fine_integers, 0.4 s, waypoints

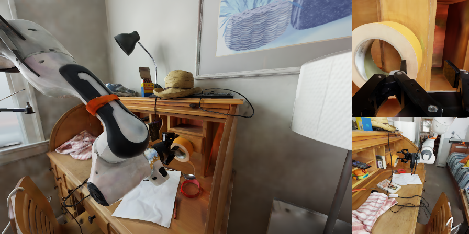R 717 -291 219, 99 11 1, -1 0 100, 56. Camera 318 -598 435, 77 61 -19, 62 -79 1
71723,-29134,21901,11493,12794,12924,5604

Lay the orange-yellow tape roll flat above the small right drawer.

73837,-29102,20844,11563,12933,12844,5554
